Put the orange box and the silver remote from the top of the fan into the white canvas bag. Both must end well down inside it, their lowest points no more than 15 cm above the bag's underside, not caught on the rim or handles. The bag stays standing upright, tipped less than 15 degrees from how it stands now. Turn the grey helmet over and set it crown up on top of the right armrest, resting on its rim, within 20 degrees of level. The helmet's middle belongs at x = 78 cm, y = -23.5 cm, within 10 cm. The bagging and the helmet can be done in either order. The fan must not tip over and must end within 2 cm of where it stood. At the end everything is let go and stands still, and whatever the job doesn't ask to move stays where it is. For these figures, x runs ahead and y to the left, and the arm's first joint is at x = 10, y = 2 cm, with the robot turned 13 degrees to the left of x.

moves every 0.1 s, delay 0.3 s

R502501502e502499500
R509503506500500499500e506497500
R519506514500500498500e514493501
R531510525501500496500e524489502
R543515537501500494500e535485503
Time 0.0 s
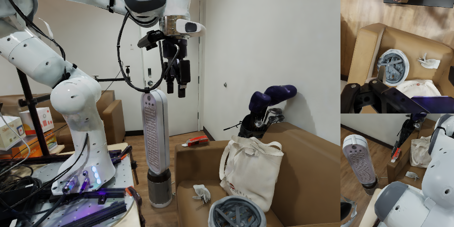C517 R507525377498600497464502593088e389448377

R552520548502500493500e545482505
R559526557502500493500e555480508
R562531567503501493500e564480513
R564536576504501492500e571482518
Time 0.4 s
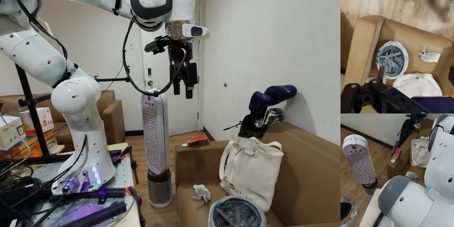C517 R515528383503600498462503593088e394446377

R564542584505501492500e577485524
R561547592506502492500e581489530
R556553598507502492500e584495536
R548559603509503492500e584502542
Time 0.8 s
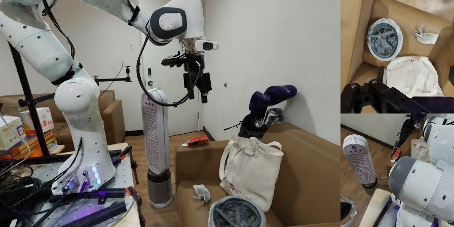C517 R532537403513599502462503592088e410441380

R539564605510503493500e582509548
R529568605511504493500e579516552
R519570603511504494500e574523555
R510571599512505494500e568529557
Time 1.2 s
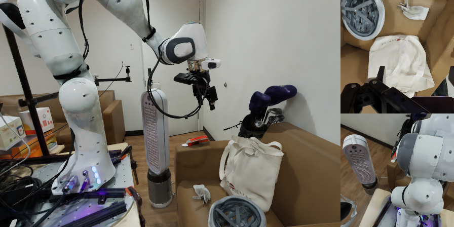C517 R545552431522597510462500593088e431440389

R501571593512505495500e560534559
R493570584511506495500e553539560
R487567575511506496500e545542558
R482563567511506496500e537543554
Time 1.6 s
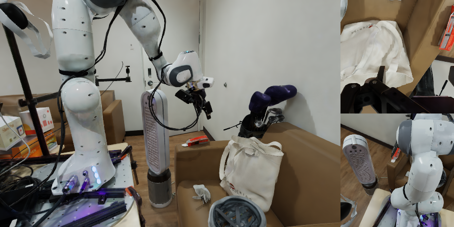C517 R548572461529594520464491593088e450445404

R479557557510506497500e530543550
R479551548509505497500e524541545
R481544538507505497500e518537539
R484536530507505497500e513533532
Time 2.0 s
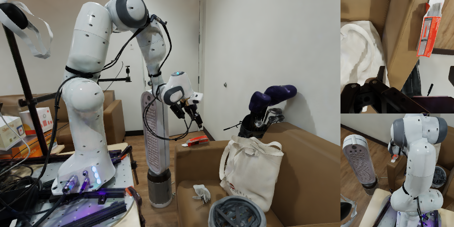C517 R542592483534590528468482593088e462455419

R488527522505504498500e509526525
R493517516504503498500e506519517
R499508511503502499500e504511509
R503502507502502499500
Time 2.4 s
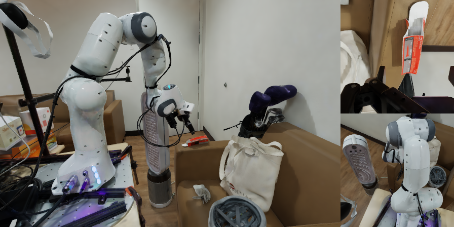C517 R534605494537587533471477593088e468465430

R504499505
R504498504
R503499504
R503499503
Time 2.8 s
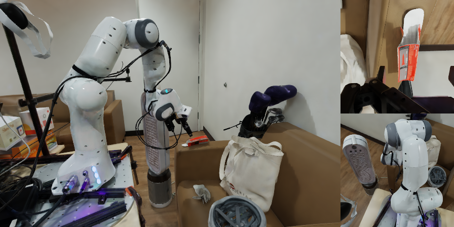C517 R532609496538586534472476593088e469469433

R502499503
R502500501
hold
hold
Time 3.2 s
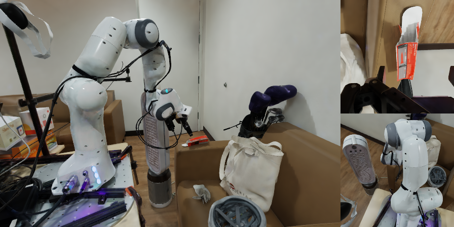C517 R532608497538586535472475593088e469469434

hold
hold
hold
hold
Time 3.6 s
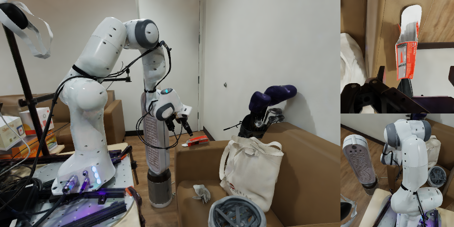C517 R533608497539585535473475593088e469469434

R502509503500499500484
R505519505500499500484
R509531509500499500488
R512538511
R512536511
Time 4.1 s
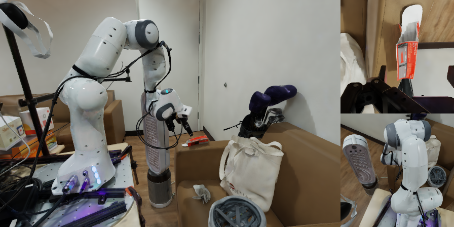C517 R533609497539585535473475593080e470470435

R513533511
R513527511
R512522510
R510517509
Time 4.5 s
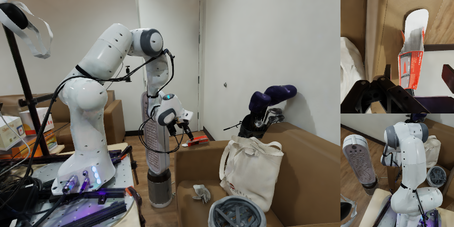C517 R535618499539586534473475593073e473477438

R508513507
R507511506
R506509505
R506509505
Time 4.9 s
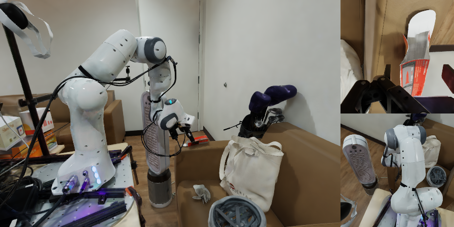C517 R538625501539586534473475593073e476484441

R505509505
R505509504
R504507503
R503505502
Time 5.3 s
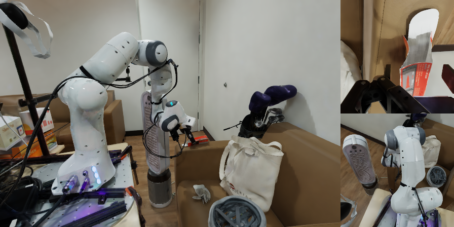C517 R539627502539585534473475593073e477487442

R502502501
R501501501
hold
hold
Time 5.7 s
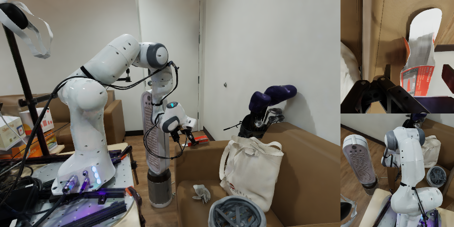C517 R540629503539585535473475593073e478489442

hold
hold
hold
R500501499500499501460
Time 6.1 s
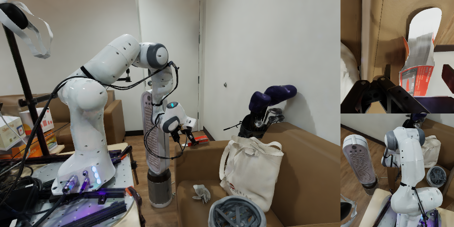C517 R540629504539585535472475593073e478489442

R501501500500499501460
R501501500500499501460
R500501501500500501460
R498501502500500501460
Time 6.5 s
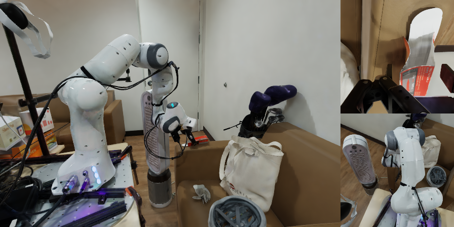C517 R540629503539585535471475593064e478489442

R497502502500500501460
R497502502500500501460
R497502502500500501460
R497495502
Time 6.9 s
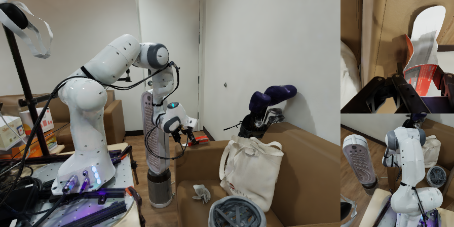C517 R541629503539585535471475592043e478489442

R497488501
R497472500
R499455499
R498437497
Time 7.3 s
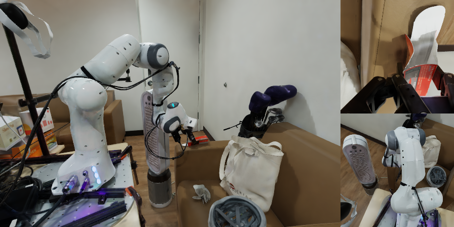C517 R541629504539585535471475592043e478489441

R495425494
R492420490
R490419487
R489429485
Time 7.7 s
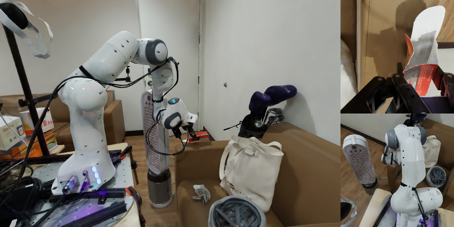C517 R542620507539584537471473592043e476483440

R488440484
R488460484
R489477484
R490488485
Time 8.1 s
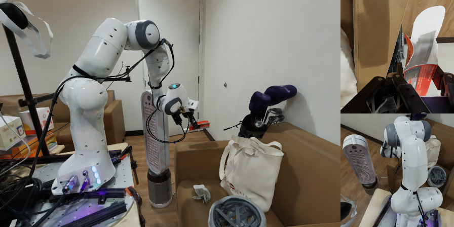C517 R543600508538584537471472592043e469469434

R492494487
R494494489
R495493491
R495492493
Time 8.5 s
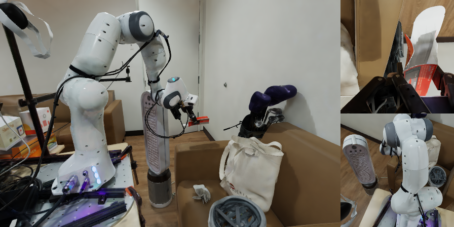C517 R542594506538585537471473592043e465463431

R496493495
R497495497
R499498498
hold
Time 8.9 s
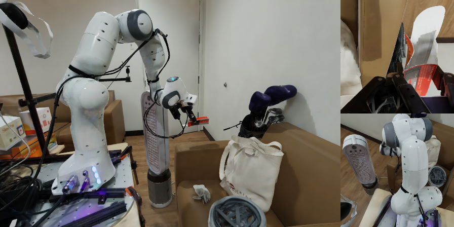C517 R541593504538585535472474592043e463462431

R501502500
R502502501
R502502502
R502502502
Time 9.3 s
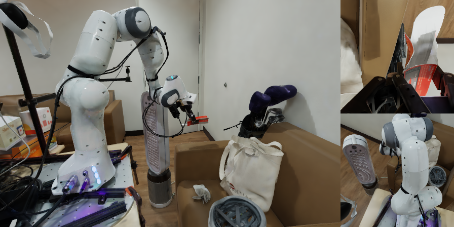C517 R540592503538586535471475592043e462461430

R502502502
R502502502
R502502502
R502502502
R502502502e503502500
R504502502500498499490e504503500
R507501503498496498490e505503500
R510501504497493497490e506504500
R514501504495490497490e507505500
R517501504494487496490e509506500
R520501504493485495490e510507500
R524500504491482494490e511508500
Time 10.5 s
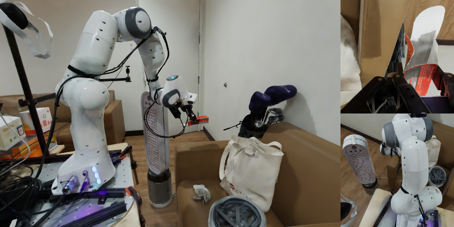C517 R541592504538586535467477592043e462461430

R526501505490480494490e512509500
R529501505489478493490e513510501
R532500503488475492490e515511500
R536501501487473491490e516512500
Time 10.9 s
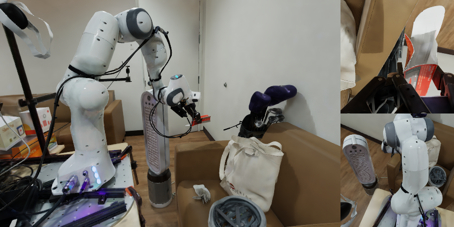C517 R546592504537587534453486587043e464462430

R538501499486471490490e517512500
R540500498485470490490e517513500
R542500496484469490490e518514500
R543500494482468489490e518515499
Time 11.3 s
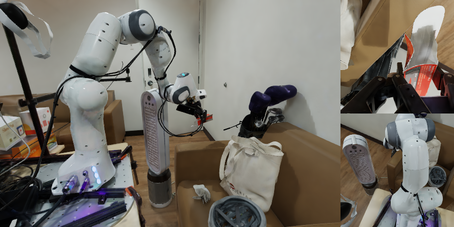C517 R554591504535588532432501573043e467464430

R545499492482467489490e519515499
R546499489481466489490e519516498
R547499486480465490490e519517498
R548498483479464490490e519517498
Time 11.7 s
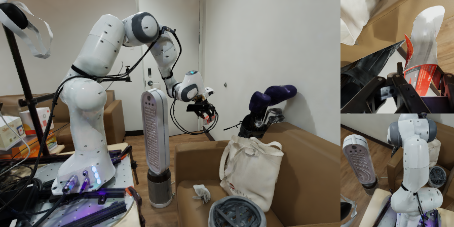C517 R564590502535590528414518547043e471467429

R549498480479464490490e520518497
R549497478478464491490e520518497
R549497476478465492490e520519497
R549496473477465492490e519519496
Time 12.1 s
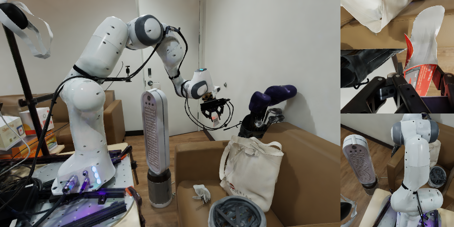C517 R577589497534591522406533510043e475469428

R548495471477465493490e519519496
R547495469477466494490e519519496
R546495468477467495490e518519495
R545494467478468496490e518519495
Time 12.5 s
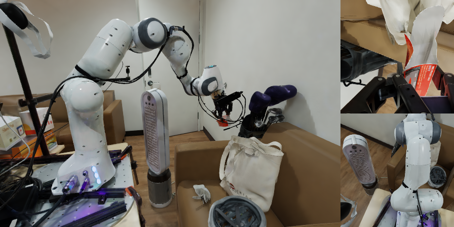C517 R589587488535593513413537468043e479473426

R543494466478469497490e517519495
R541493465478470497490e517519495
R539493464478472498490e516519495
R537492465479473499490e515518495
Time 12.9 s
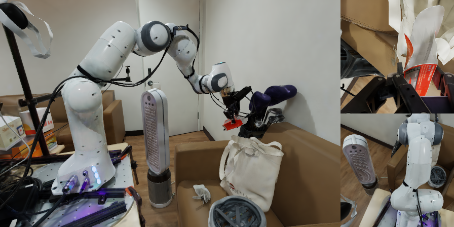C517 R600584477535594504431529434043e483476424

R535492466480475500490e514518495
R533492467482477500490e514517495
R530492469483479500490e513517495
R528493470484481501490e512516495
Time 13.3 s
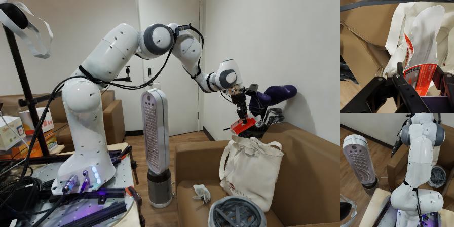C517 R610581465536593494454512412043e487479423

R525494473485483501490e511515496
R522495476487485501490e510515496
R520496480489488501490e509513497
R517497483490490501490e508512497
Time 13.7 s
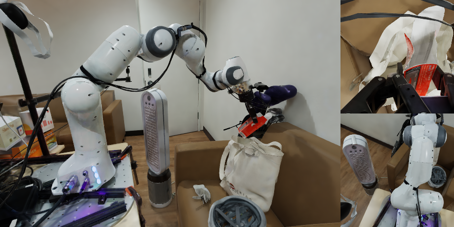C517 R616577455536592486474496404043e489482421

R514498487492492500490e507511498
R512500492495495499490e506509498
R509501495497497499490e505508499
R507502497
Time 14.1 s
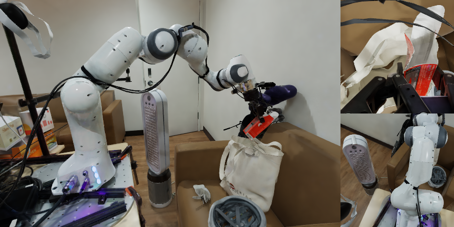C517 R620575449536591480486484402043e491484420

R506502498
R506502499
R506503499
R505503499
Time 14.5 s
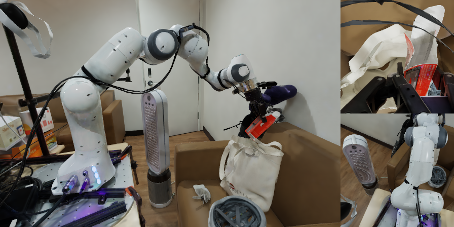C517 R621575447536591479490482402043e491484420

R504502499
R502501500
hold
hold
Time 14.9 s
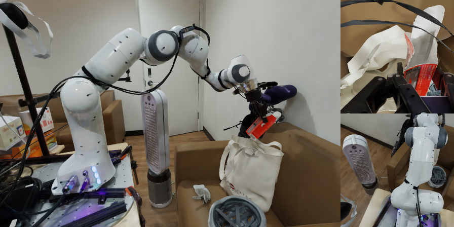C517 R622575447537590478490481402043e492485420

R499500502
R499500502
hold
hold
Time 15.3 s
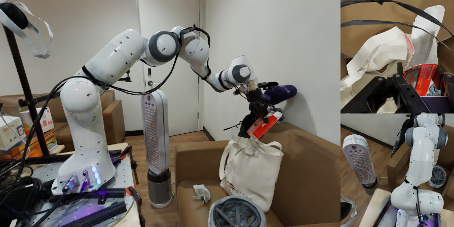C517 R623575447538590478490480402042e492486420

hold
hold
hold
hold
hold
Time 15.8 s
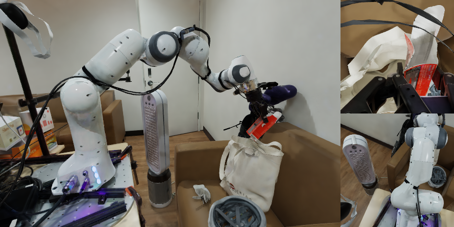C517 R623575447537590478490481402042e492486420

hold
R499511500
R498522500
R498536501
R498546502
R500545503
R501546503
R502546504
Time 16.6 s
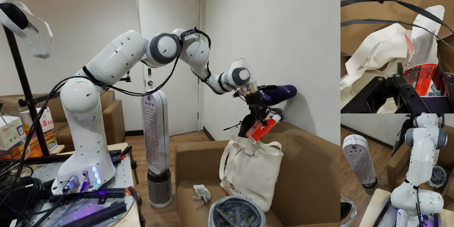C517 R622581447536591478489480403042e493488420

R503541503
R504542503500498498490
R505544503500498497490
R507539504500498497490
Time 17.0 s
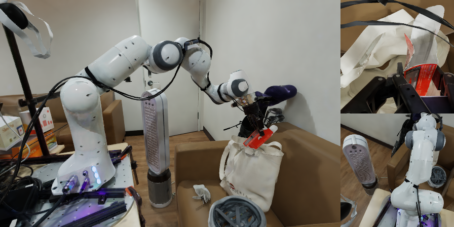C517 R620595447535591478489480403042e495494421

R507541503500498497490
R507543502499498497490
R508532502499498497490
R508534501499498498490
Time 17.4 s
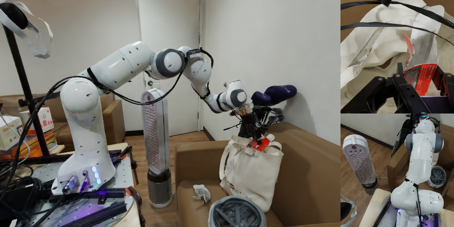C517 R619608448534591478490480403042e497501422

R508532501499498498490
R508526501499498498490
R507525501499498498490
R507523501499498498490
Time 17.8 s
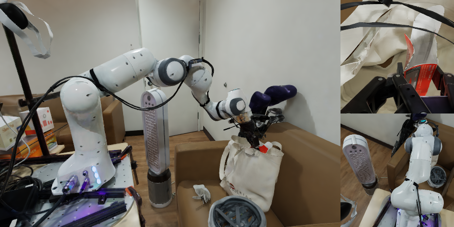C517 R618619448533591477491479403042e498509423

R507521501499498498490
R506519500499498498490
R506514500499498498490
R506511500
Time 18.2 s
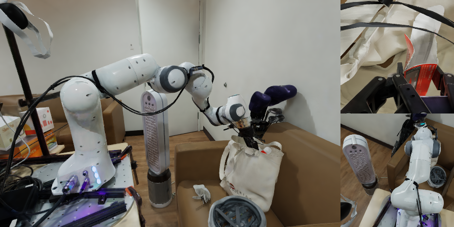C517 R618626448533591477491478403042e499516423

R506509501
R506509501
R505510500
R504511500499498499490
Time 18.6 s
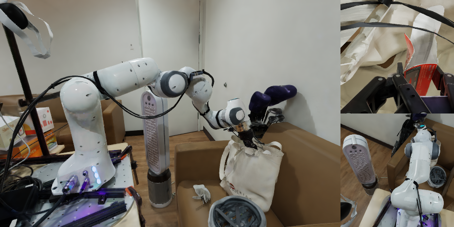C517 R618631448533591476492478403042e499520422

R504509500
R505506500
R505503500
R504501500
